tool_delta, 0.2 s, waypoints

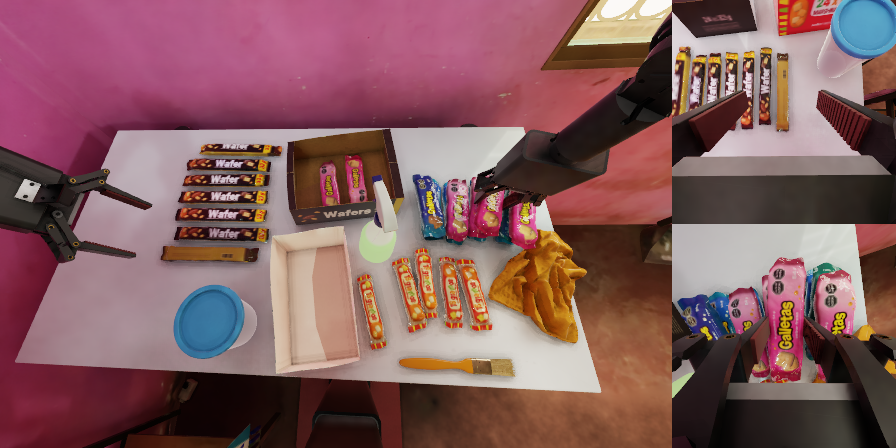R 290 510 262, 7 98 19, 95 -1 -32, 43. L -367 427 177, 47 88 -1, -3 0 -100, 83. Camera 582, -5 92 39, 100 5 0

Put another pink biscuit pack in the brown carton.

R501500493500500500495 L500500500500500500502
